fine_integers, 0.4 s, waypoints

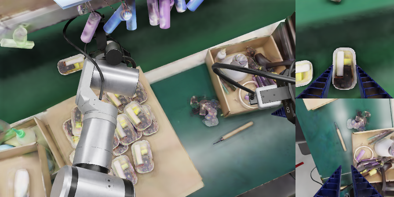R 227 -211 156, 5 20 -98, 97 -23 0, 23. L 581 95 17, 63 -13 -77, -21 -98 0, 51. Camera 146 146 879, 29 -12 -95, -38 -93 0
22669,-21135,15642,-23509,-18654,-2514,2348,58064,9515,1725,28743,-3031,10412,5129

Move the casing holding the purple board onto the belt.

22667,-21135,15645,-23510,-18658,-2515,2336,58095,9556,1727,28743,-3031,10412,6614
